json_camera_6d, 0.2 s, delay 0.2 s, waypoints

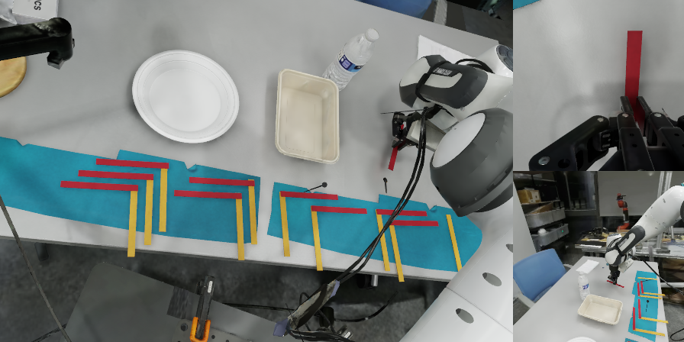R 340 -65 1086, -30 37 88, -89 -43 -12, 11. Camera 865, 31 -36 -88
{"arm": {"position": [0.340, -0.065, 1.086], "rotation": [-0.337, 0.821, -0.461, -0.894, -0.432, -0.117], "gripper": 0.011}}

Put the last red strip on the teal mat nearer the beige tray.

{"arm": {"position": [0.399, -0.024, 1.059], "rotation": [-0.610, 0.628, -0.484, -0.726, -0.687, 0.023], "gripper": 0.000}}
